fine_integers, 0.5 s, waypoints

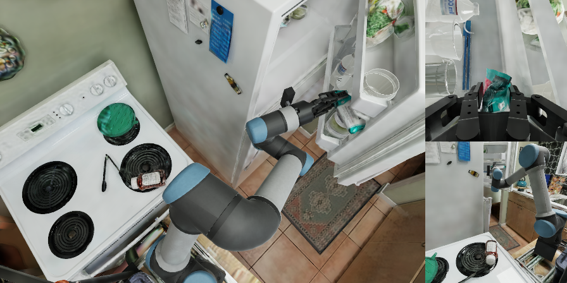R 702 -98 466, 76 -64 12, -9 8 99, 33. Camera 139 33 1099, 34 20 -92, 50 -86 0
70244,-9786,46631,13464,6312,7124,3260

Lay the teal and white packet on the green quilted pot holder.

69285,-5255,46861,13443,6405,7239,0
